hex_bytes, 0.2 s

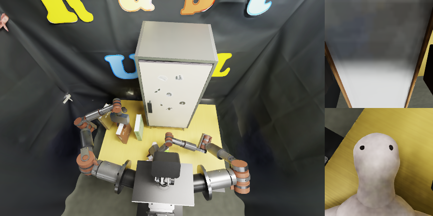R -80 1246 226, -51 82 -26, -45 1 90, 72. L -337 1132 490, -6 96 -26, 97 0 -23, 59. Camera 1396, 2 86 51, 100 -2 0

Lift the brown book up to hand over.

80080080080080080000480180886F7F58087EC324
